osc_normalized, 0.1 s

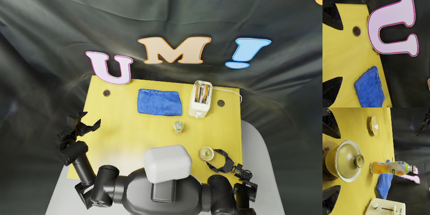R 224 -305 45, 48 84 -26, 87 -50 0, 92. L 381 442 250, 76 -32 -56, -39 -92 -1, 92. Camera 60 15 1384, 34 2 -94, 8 -100 1

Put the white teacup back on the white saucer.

[0.003, 0.008, -0.008, 0.000, 0.000, 0.000, -1.00, 0.000, 0.000, 0.000, 0.000, 0.000, 0.000, -1.00]
